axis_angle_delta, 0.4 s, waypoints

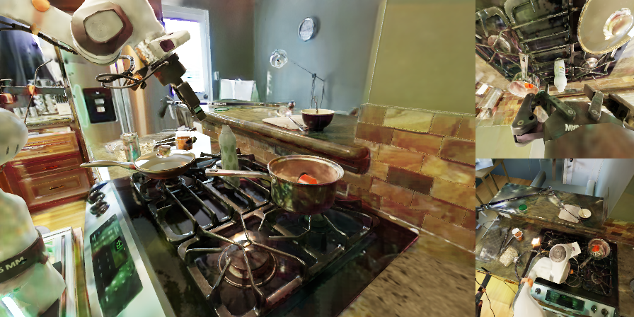R 445 68 260, 49 -10 -87, 20 98 0, 85. Camera 179 -528 378, 51 78 -36, 83 -55 -1

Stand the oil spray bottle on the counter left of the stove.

position: 0.1 -1.3 0.4; rotation: -0.13 -0.68 0.72 5.3; gripper: 8.6
